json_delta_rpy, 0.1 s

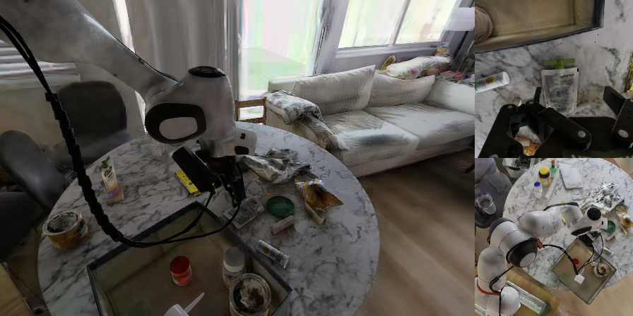R 596 -233 100, 9 -4 -99, 33 94 -1, 88. Camera 232 -527 556, 67 48 -57, 59 -81 1

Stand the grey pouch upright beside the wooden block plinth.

{"arm": {"position": {"x": 0.5, "y": -2.4, "z": -1.3}, "rotation": {"roll": -0.1, "pitch": -0.6, "yaw": 0.4}}}
